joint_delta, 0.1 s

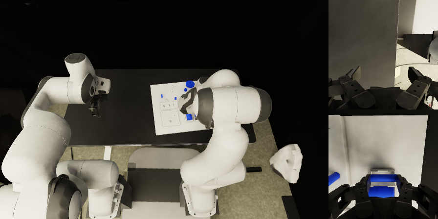R joints 2 6 -5 -154 1 160 36, 412 -271 57, 0 0 -100, -100 -9 0, 46. L joints -1 -40 1 -154 1 112 44, 324 250 297, -4 1 -100, -100 0 4, 85. Camera -182 -46 1140, 50 -2 -86, -3 -100 1

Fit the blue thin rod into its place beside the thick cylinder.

R499514503502508515495460
